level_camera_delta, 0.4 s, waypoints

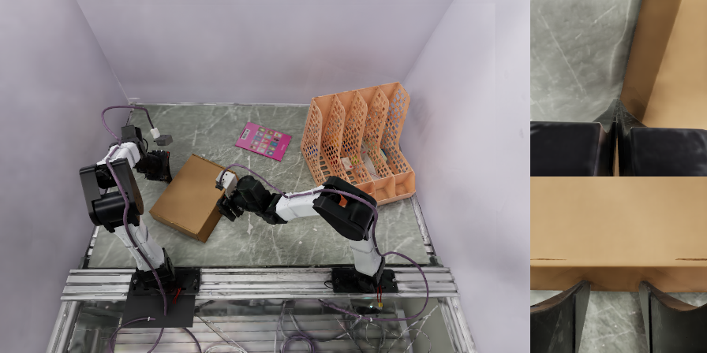R -106 910 442, -79 50 36, 41 0 91, 55. L -306 901 531, 36 87 34, 93 -30 -23, 0. Camera 943, 3 85 52, 100 -4 0

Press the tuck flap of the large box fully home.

R500500500500500500501 L508491501502501498500
